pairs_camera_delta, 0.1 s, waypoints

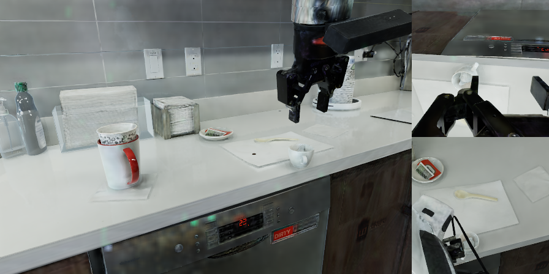R 199 -47 503, 11 84 54, -89 32 -31, 65. Camera 286, -4 -95 -30

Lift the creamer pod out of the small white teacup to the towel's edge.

position x=+7 y=-3 z=+32 rotation rx=-0.7 ry=+12.3 rz=+6.1 grip=-41
